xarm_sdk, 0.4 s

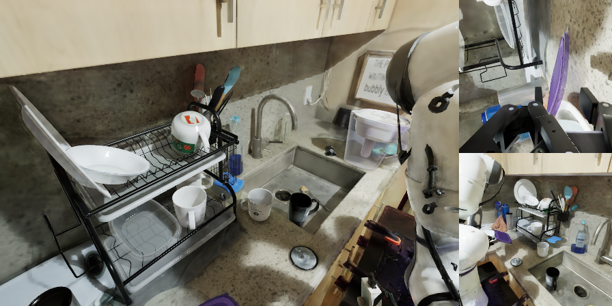R 273 371 89, 91 33 -24, -29 12 -95, 45. Camera 221 597 638, 57 -64 -52, -75 -66 -1
arm.set_servo_cartesian([273.4, 370.6, 89.3, -104.2, 11.7, -73.3])
arm.set_gripper_position(430)

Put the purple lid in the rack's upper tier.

arm.set_servo_cartesian([284.0, 391.3, 72.9, -101.4, 15.9, -74.5])
arm.set_gripper_position(429)
